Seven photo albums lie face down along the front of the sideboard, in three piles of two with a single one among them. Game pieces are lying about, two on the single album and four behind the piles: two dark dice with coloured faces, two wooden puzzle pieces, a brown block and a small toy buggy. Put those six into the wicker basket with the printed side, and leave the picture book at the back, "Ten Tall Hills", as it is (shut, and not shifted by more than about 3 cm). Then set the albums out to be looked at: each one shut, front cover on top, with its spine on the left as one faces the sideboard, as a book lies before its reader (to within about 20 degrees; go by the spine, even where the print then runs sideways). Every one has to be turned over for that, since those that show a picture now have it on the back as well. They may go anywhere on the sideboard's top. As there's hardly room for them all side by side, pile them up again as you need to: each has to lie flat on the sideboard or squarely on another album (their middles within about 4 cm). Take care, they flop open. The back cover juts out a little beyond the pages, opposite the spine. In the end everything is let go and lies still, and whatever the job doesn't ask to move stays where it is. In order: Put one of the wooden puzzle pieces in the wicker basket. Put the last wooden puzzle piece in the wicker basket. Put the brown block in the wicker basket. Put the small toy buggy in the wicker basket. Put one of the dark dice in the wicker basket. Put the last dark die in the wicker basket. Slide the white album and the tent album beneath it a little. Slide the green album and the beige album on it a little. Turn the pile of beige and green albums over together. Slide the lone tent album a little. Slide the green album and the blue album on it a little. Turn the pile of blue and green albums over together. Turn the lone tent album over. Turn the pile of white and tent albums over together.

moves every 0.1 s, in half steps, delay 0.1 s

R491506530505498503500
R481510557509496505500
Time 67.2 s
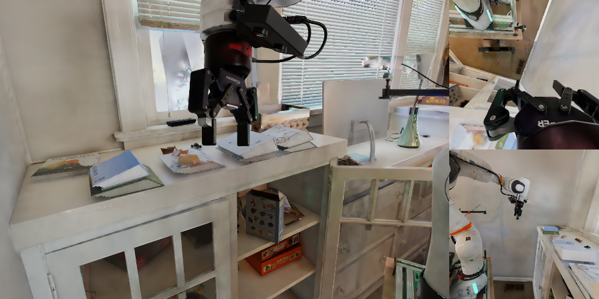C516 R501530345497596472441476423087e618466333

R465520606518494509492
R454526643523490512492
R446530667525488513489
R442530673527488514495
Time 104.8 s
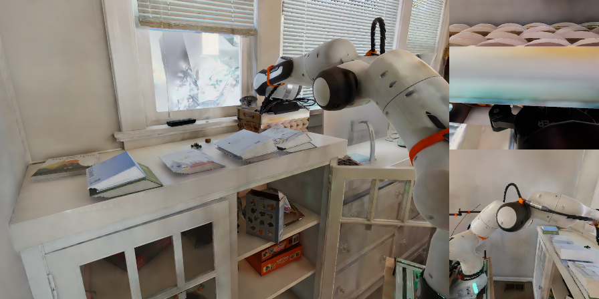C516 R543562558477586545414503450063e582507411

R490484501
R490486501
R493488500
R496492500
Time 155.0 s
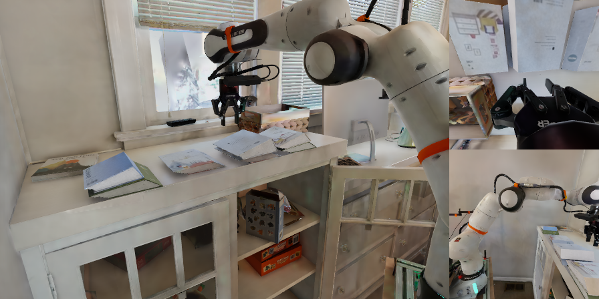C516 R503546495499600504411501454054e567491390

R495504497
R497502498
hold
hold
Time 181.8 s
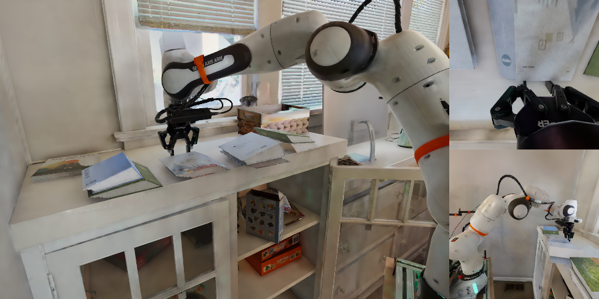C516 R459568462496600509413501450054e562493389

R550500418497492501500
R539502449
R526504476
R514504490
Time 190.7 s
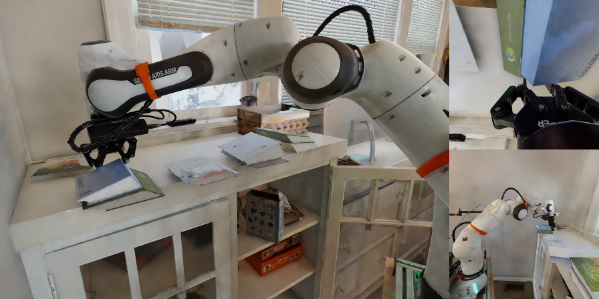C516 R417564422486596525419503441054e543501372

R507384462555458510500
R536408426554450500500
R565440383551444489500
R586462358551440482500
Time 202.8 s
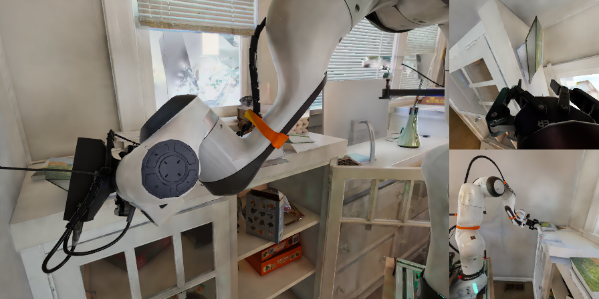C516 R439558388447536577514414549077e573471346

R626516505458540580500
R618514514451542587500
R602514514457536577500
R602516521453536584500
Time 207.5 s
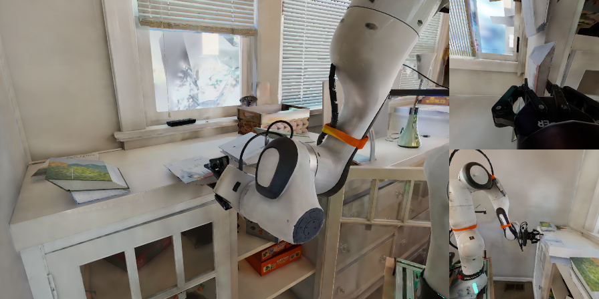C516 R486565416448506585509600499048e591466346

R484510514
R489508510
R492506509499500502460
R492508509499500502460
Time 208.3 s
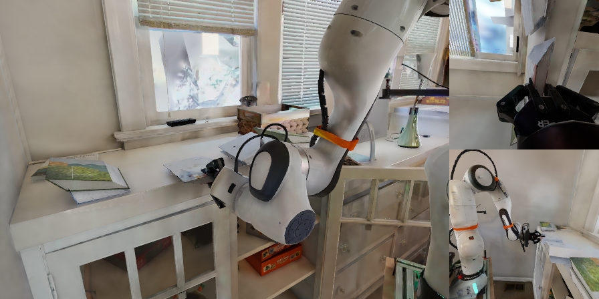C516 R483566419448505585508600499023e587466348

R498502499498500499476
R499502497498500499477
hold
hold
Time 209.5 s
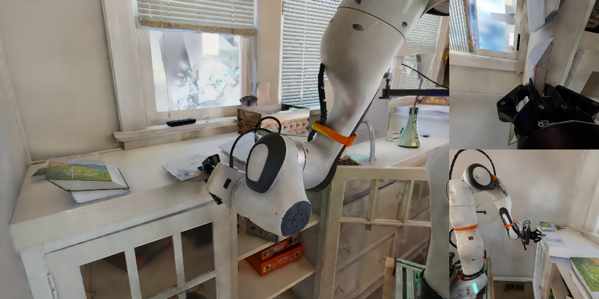C516 R481563419447507584517598502022e589466347

R483388513565490399490
R484394514567490396490
R492416509553494418490
R489426507556492413490
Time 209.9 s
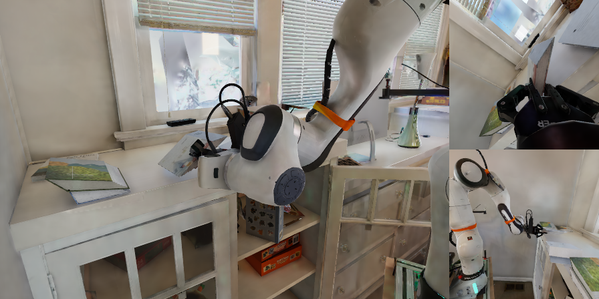C516 R477552420445509583558576530022e596465345

R484430507563490402490
R480438509568488394490
R486446508552490419490
R485450509554490416490
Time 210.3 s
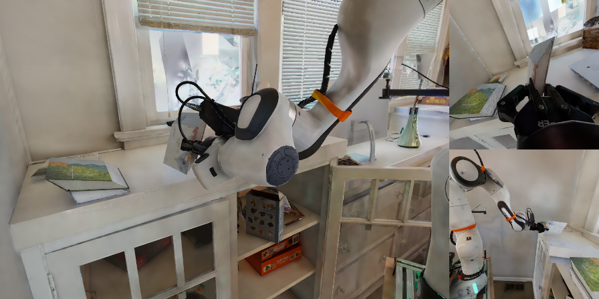C516 R473545421445511583581529551022e598465344

R482462510561488406490
R478468510569484392490
R472480511572482384490
R468494513574482381490
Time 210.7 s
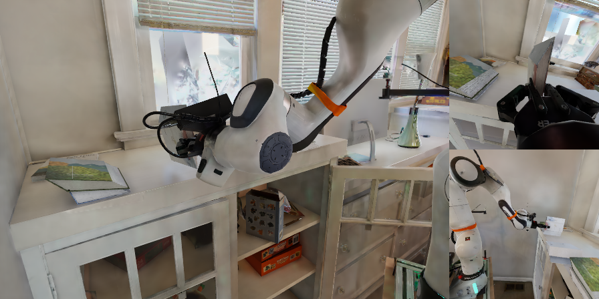C516 R471542422444513582577472557022e598465344

R466510517574480381490
R463522517574478381490
R463530517568478387490
R464530516564478393490
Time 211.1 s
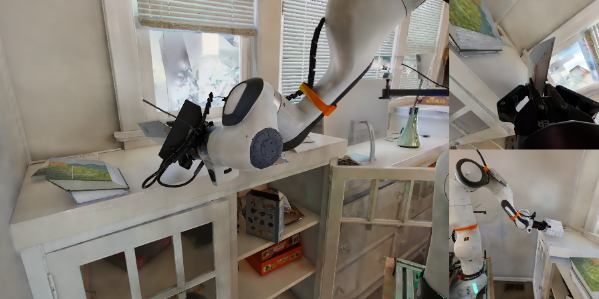C516 R466545424443517581535416542022e594465346

R471520513549482417490
R477510511537486440490
R486498508522492464490
R491488506514496481490
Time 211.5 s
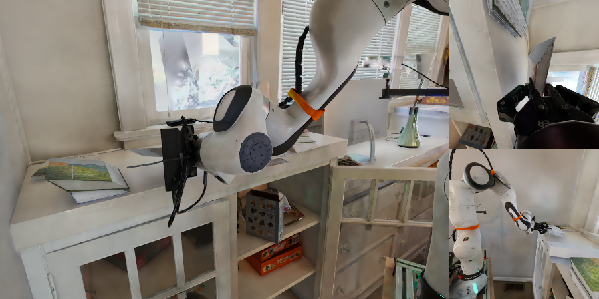C516 R463551425443521579494403522022e589466349

R495482504508500491490
R498480503505500496490
R498480503
R500482504
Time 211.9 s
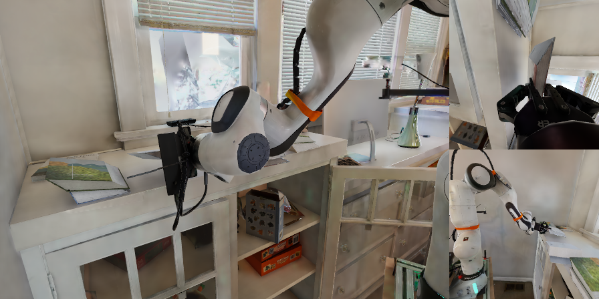C516 R462551425443521579489402518022e588466349

R501484503
R502488501
R503492499
R504494498
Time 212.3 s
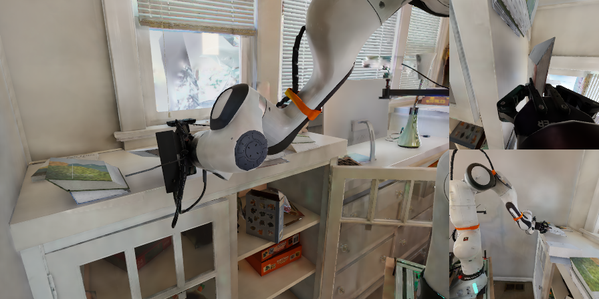C516 R461550426443521580488402517022e588466349

R504496498
R504496498
R506498499
R506500499
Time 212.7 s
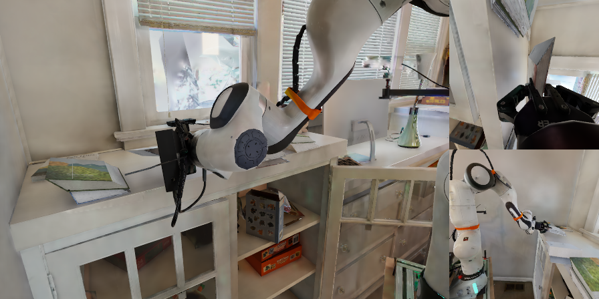C516 R461549426443521580488402517022e588466349

R506502499
R506502499
R504502500
hold
hold
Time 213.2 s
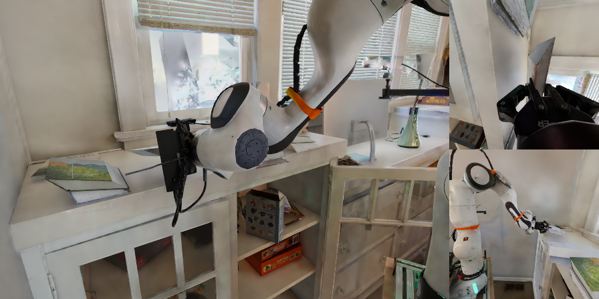C516 R462549426443521580488402517022e588466349

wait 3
R499508502
R499516502
R498530503
R494542506498500499490
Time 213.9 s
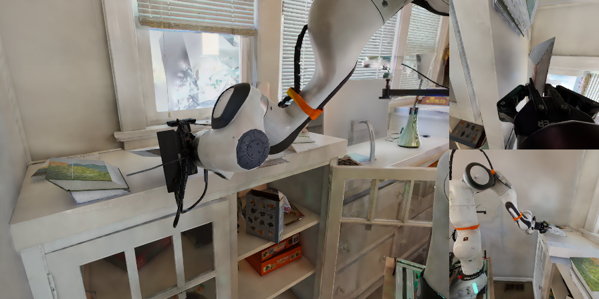C516 R462550425444521580487402517022e588466349

R490550508
R486556510
R483544513496500500514
R481530516490500496500
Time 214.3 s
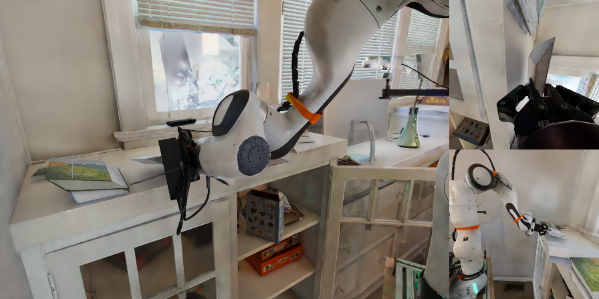C516 R463556426444524579485403519022e586467350

R476518520484500492525
R472514523477500488518
R480516513476500485522
R487518502479500485513
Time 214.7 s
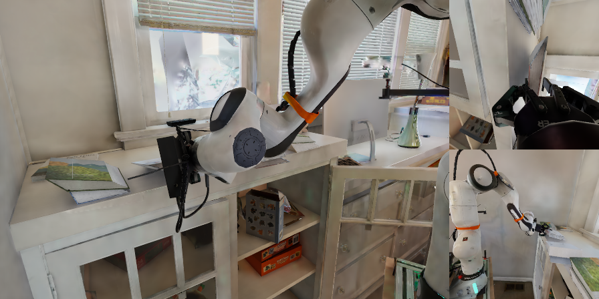C516 R462557427446532578482405526046e586467351

R509520475486498489512
R527520449491498492500
R545516431495500497500
R559512416497502501500
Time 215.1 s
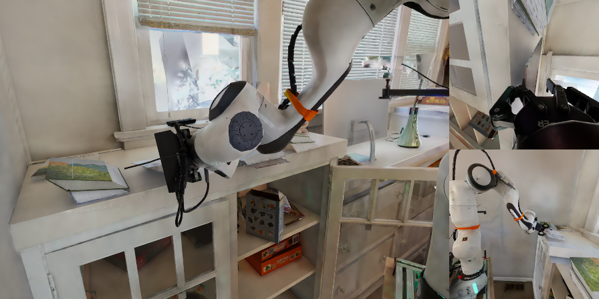C516 R463559424447540575477408533059e587467350

R581502426488516523500
R601492443481532547500
R620484466470550575500
R632484480461560593500
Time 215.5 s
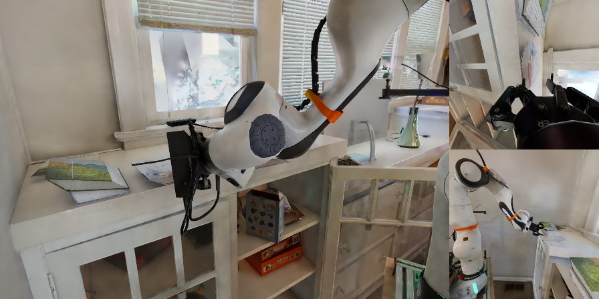C516 R473559415448539576492409541059e596465344

R631490497452564609500
R627496508447566620500
R618502521442564629500
R609508532439562636500
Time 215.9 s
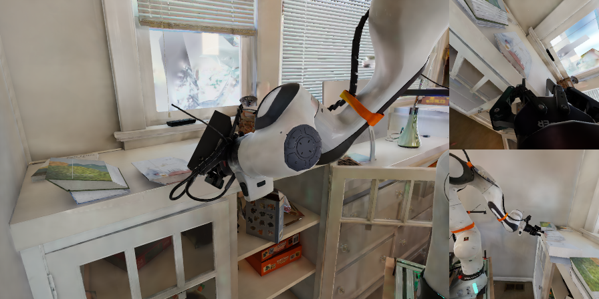C516 R491557415455533583550432554059e609465337

R602512537439560641500
R595512540439560644500
R591516542439558644508
R587516542442556643508
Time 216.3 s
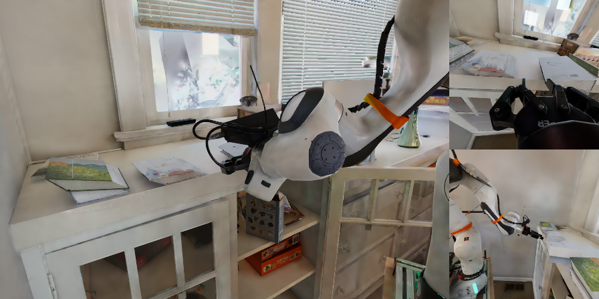C516 R505558421461531587590494543060e618466335

R582518542447554639515
R580520542450552634508
R573522538455548625515
R567522537458546617508
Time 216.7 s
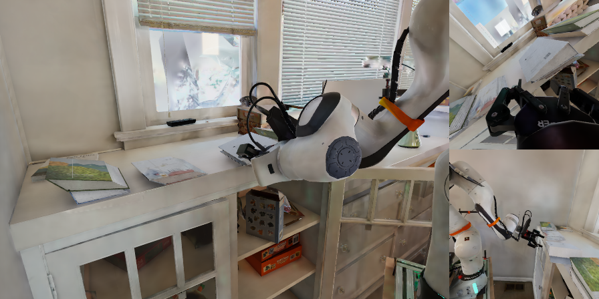C516 R518561428466530589579560510077e624467336

R549516528468536593509
R534510521477526571500
R515504509489514545500e506502506
R504502505496508526500e500500504
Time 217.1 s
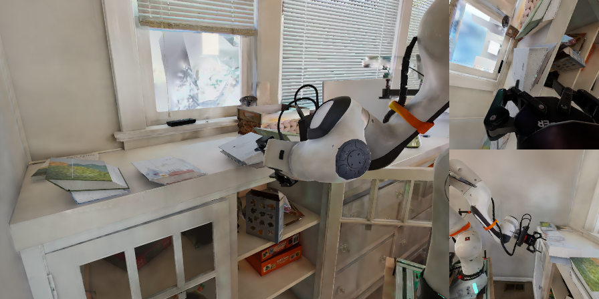C516 R527563433469531590545588485086e628468337

R499502502499502513500
R498502503502502508500
R498502503503500507500
R498502503
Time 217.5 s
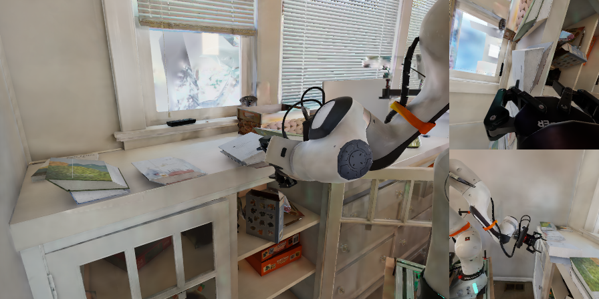C516 R527563433469531590538591482086e629468337

R498502503
R498504503
R496504502
R497504501
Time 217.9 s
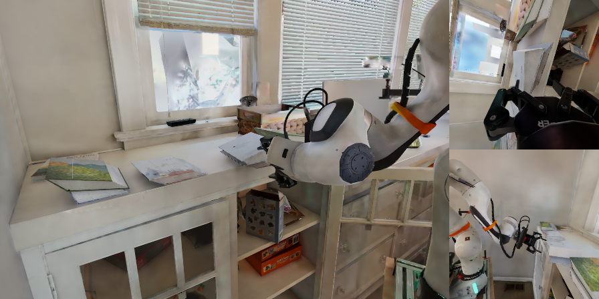C516 R527563433468529590536592483086e629468337

R497504501
R497504501
hold
hold
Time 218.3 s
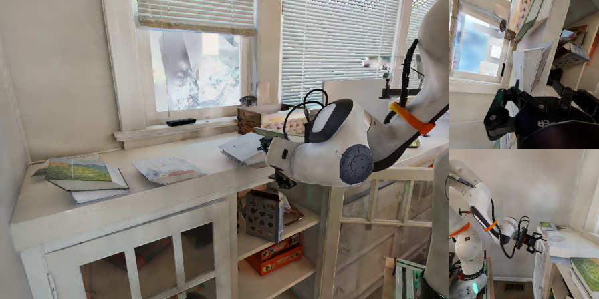C516 R527564433468529590536592484086e628468337

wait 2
R499498502
R492498516
R488500530504498500500
R482502545514494504500
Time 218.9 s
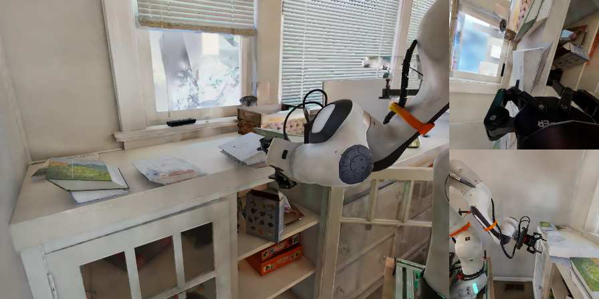C516 R527563434468528590536592484086e627468338

R477506552521492508500
R472508553524490510500
R467510553527488510500
R470508545523488509500
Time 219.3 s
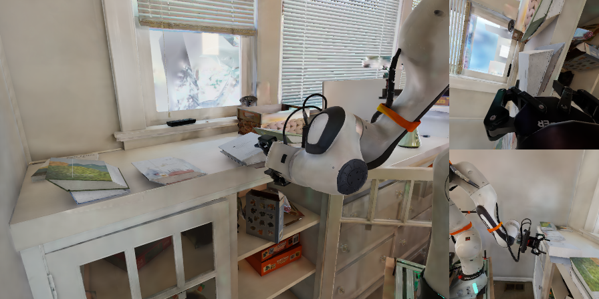C516 R525562441463516592532595497086e620466342

R476508539517492506500
R483508527510496504500
R491506515
R495504509
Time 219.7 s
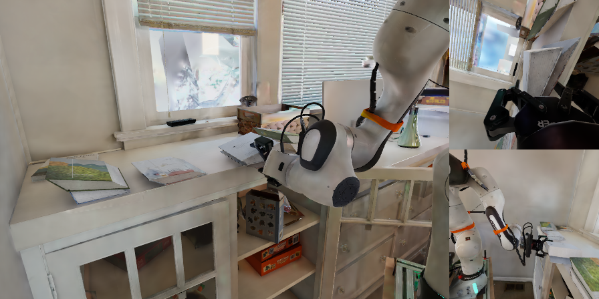C516 R521563446458506591529595507086e610465347

R500502504
R502500504500500500460
R503500502500500500460
R503502502500500500460
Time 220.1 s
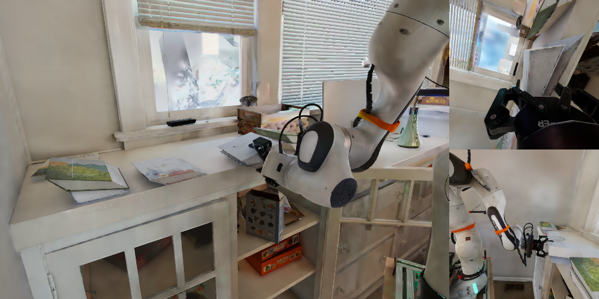C516 R521563446458505591529596508078e609465348

R503502502500500500460
R503500502500500500460
R503496502500500500460
R503494502500502500460
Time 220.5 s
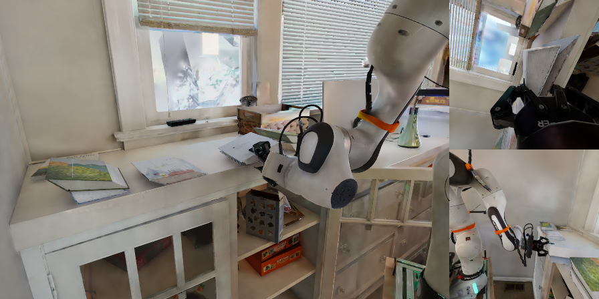C516 R521564446458506591529595508054e608465348

R503494502500502500460
R503494502500502500460
R503494502
R503494502
R503494502
R503494502
R497480501
R494468499
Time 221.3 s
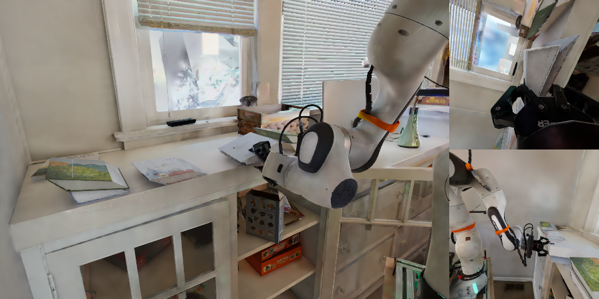C516 R521563447458506591529595508052e609465348

R487444499505500484490
R480422497510496469490
R479398503529492434490
R480382506543490407490e558508433
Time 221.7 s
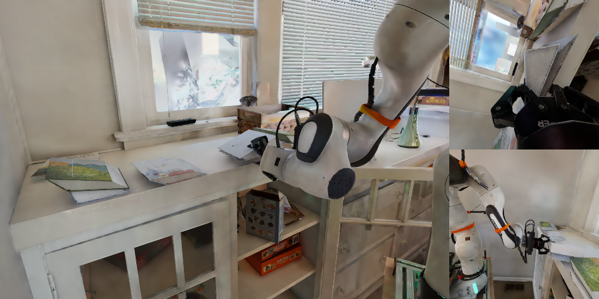C516 R520559447459508591537592508051e613465346

R484380511555486384490e544508429
R485388512561486371490
R484404514563484365490
R483420516563482360490
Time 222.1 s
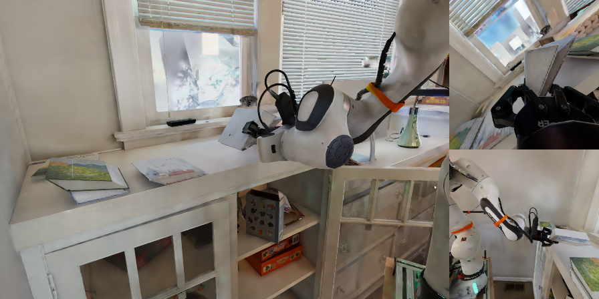C516 R518544450458509590577556530051e618466337

R479444515563480356490
R478462517562480355490
R477486519562478355490
R474506519561478356490
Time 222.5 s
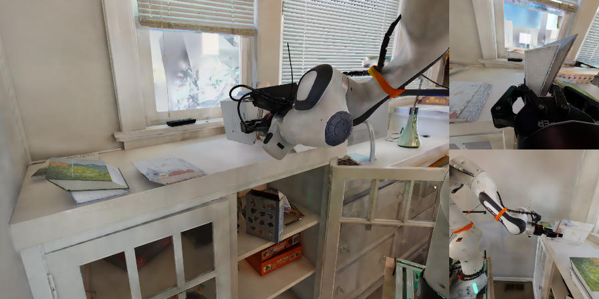C516 R518536453458511590588482544051e617466332

R472530523557476359490
R468548525556474360490
R467560527550472369490
R467564527546472376490
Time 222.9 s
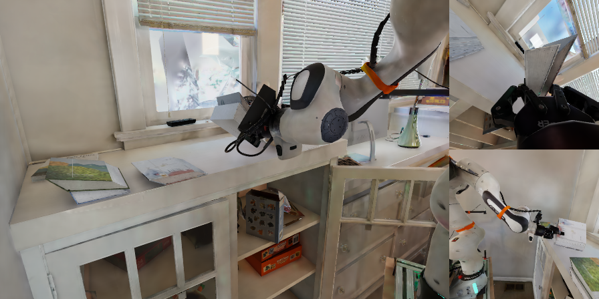C516 R518540455458515590546419536051e610465331

R467552522537476403490
R471538517526480427490
R472518511516486458490
R474504508509490477490
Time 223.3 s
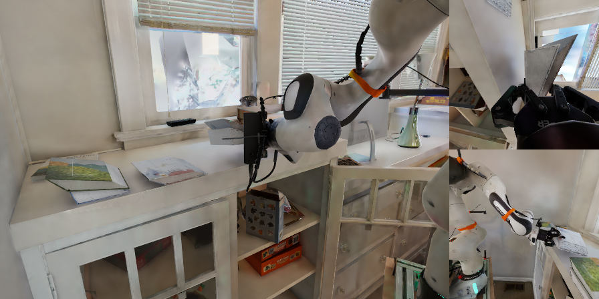C516 R516548458459521589499403522051e604465335

R476496504506492490490
R478494501504494493490
R478494501503494495490
R479496499502496497490
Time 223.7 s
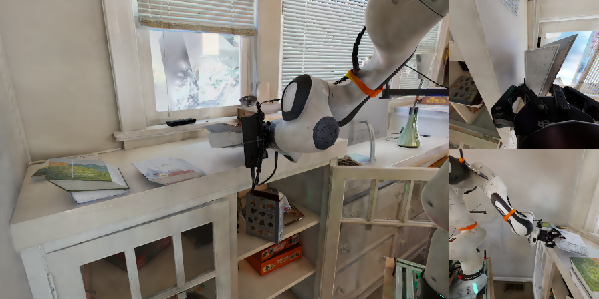C516 R516549458458521588492402520051e603465337

R481498500
R487500502
R494502501
hold
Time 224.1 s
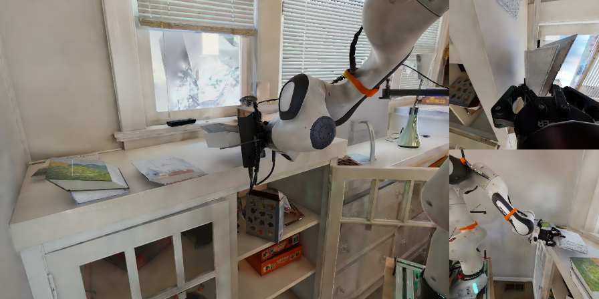C516 R513548458457521588491402519051e602465337

hold
hold
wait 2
R499508502500496500490
R496518507
